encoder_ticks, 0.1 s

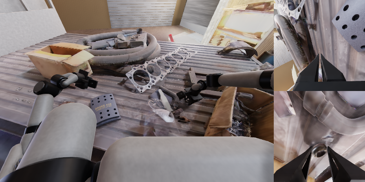R joints -68 54 -89 -83 -1 7 -52, 467 -302 14, 0 0 -100, 98 21 0, 43. L joints 11 43 34 -116 -27 -35 -70, 533 343 145, 63 -32 -71, -63 32 -71, 4. Torso joints 440. Base. Camera 65 61 536, 70 0 -72, 0 -100 0
1277,2665,1040,1106,2041,2131,1460,43,2168,2543,2436,723,1743,1645,1255,4,440,0,0,2048

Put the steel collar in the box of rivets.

1272,2670,1040,1099,2041,2129,1457,0,2168,2543,2436,723,1743,1645,1255,5,440,0,0,2048
